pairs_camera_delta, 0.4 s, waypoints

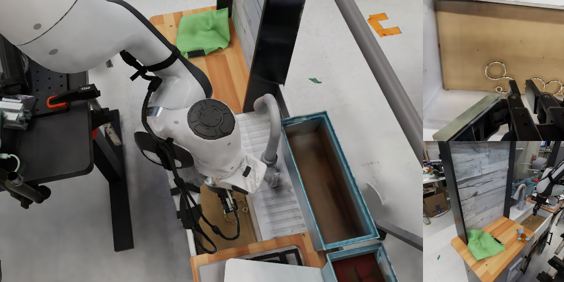R 29 128 819, 9 47 88, -31 -83 47, 16. Camera 941, -1 -45 -89

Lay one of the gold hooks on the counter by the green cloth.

position x=+15 y=+43 z=+64 rotation rx=+1.1 ry=+0.9 rz=-1.8 grip=+1
